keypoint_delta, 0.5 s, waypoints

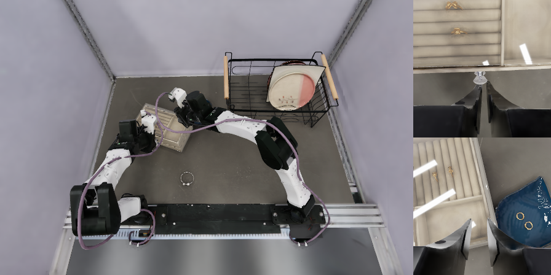R -140 823 554, -71 51 48, 56 -1 83, 26. L -260 867 452, 28 71 64, 92 -2 -38, 9. Camera 946, -3 88 48, 100 3 0

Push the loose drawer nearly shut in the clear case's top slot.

R502506499501507491505508499 L499496509492497509501495505
